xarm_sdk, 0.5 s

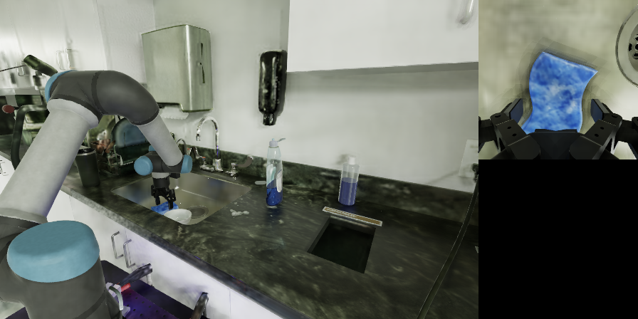R 540 427 -121, 0 0 -100, 4 -100 0, 85. Camera -109 -457 410, 79 54 -28, 56 -83 -1
arm.set_servo_cartesian([539.6, 427.2, -121.2, 179.8, -0.2, 2.0])
arm.set_gripper_position(847)

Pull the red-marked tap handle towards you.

arm.set_servo_cartesian([557.6, 382.9, -56.2, 180.5, -8.7, 2.7])
arm.set_gripper_position(550)
